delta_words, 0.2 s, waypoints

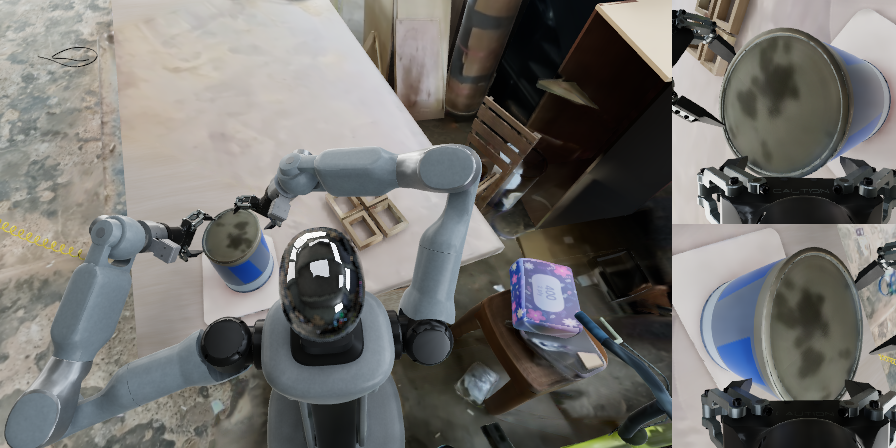R -261 914 563, -59 81 6, -79 -59 16, 100. L -370 915 517, 33 81 48, -40 58 -71, 101. Camera 1937, 0 86 52, 100 1 0

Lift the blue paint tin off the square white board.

R left 2 down 10 near 2 tipaway 0 open 1 L right 4 down 10 tipaway 0
